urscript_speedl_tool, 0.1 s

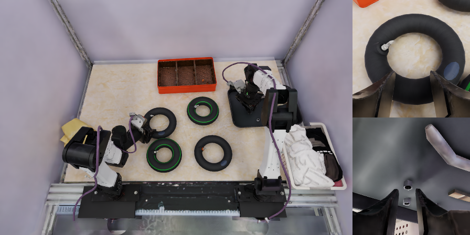R 342 950 560, 1 100 -4, 78 2 63, 25. L -161 925 460, 62 25 75, 77 0 -63, 50. Camera 979, -3 88 48, 100 4 0

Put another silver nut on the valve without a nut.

speedl(in_tool([0.003, 0.003, 0.012, -0.01, 0.01, -0.02]), a=5) # right
rq_move(181) # right
speedl(in_tool([-0.001, -0.027, -0.013, -0.55, 0.17, 0.06]), a=5) # left
rq_move(105) # left
